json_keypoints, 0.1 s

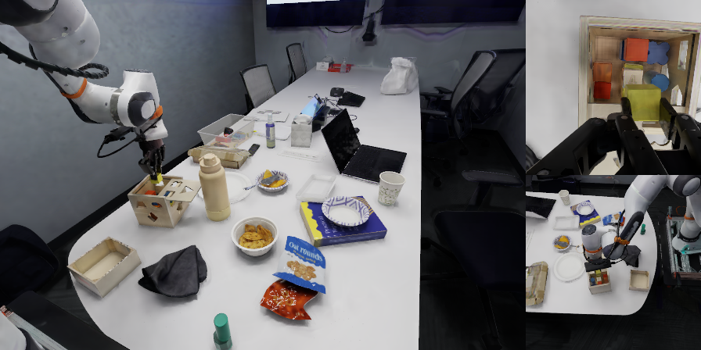R 560 259 191, -2 14 -99, 96 27 2, 29. Camera 27 -412 649, 76 37 -53, 41 -91 -4
{"arm": {"points": [562.5, 242.1, 309.7, 536.0, 251.8, 190.4, 583.5, 265.3, 191.2]}}

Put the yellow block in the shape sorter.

{"arm": {"points": [566.4, 247.1, 302.6, 551.1, 264.8, 184.4, 570.6, 269.4, 184.3]}}
